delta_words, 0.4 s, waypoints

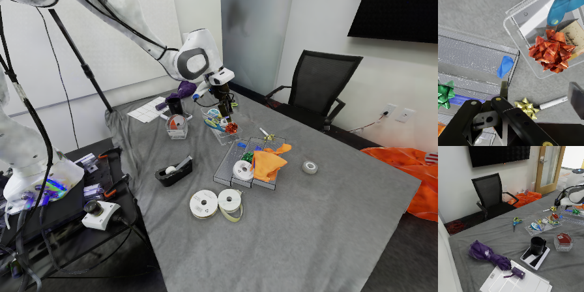R 31 388 626, 30 95 -6, 17 1 98, 69. Camera 537, -4 67 74, 100 6 0

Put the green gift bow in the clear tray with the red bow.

R right 56 down 12 near 163 tipnear 2 cw 14 tipright 6 open 1
